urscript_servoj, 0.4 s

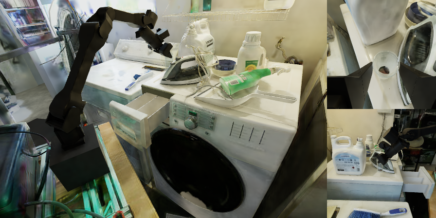R joints 34 136 124 -41 22 28, 533 278 121, 67 -1 -74, -2 -100 -1, 43. Camera 97 -487 358, 37 75 -55, 87 -49 -7
servoj([0.5906, 2.3681, 2.1574, -0.7167, 0.3913, 0.4804])
rq_move(128)

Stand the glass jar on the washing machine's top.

servoj([0.5901, 2.3739, 2.0560, -0.6085, 0.3906, 0.4866])
rq_move(147)
